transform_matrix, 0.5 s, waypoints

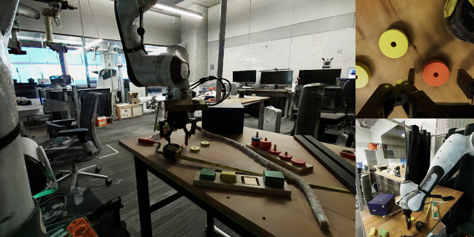R 492 212 15, 0 0 -100, -87 50 0, 56. Camera 62 -300 259, 63 75 -21, 76 -65 -2
matrix: -0.499 -0.867 -0.003 0.492 -0.867 0.499 0.000 0.212 0.002 0.003 -1.000 0.015; gripper: 0.056

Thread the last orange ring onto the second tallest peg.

matrix: -0.504 -0.864 -0.005 0.491 -0.864 0.504 -0.002 0.212 0.004 0.004 -1.000 0.013; gripper: 0.051
